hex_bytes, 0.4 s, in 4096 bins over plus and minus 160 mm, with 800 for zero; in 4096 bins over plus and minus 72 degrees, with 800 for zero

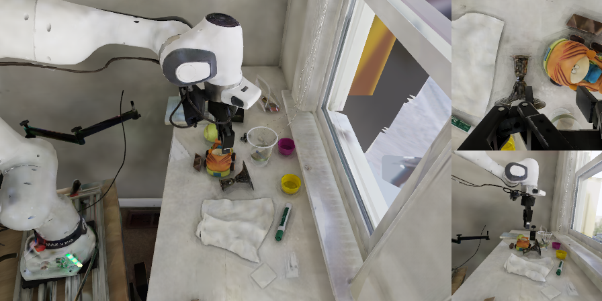R -6 591 613, 0 100 -1, -22 0 97, 52. Camera 742, 0 71 70, 100 0 0

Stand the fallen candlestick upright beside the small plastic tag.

832753884805676815682
